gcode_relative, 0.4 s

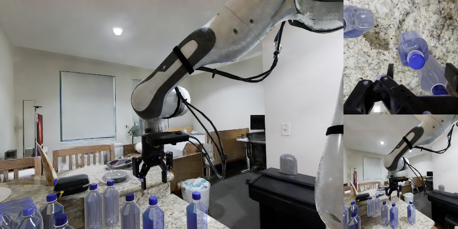R 469 48 225, -1 -2 -100, 16 99 -2, 74. Camera 27 396 448, 71 -70 1, -70 -71 -2

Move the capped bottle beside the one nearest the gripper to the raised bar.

G91 G1 X0.4 Y-0.1 Z0.3 A0.0 B0.0 C0.0 S74.1
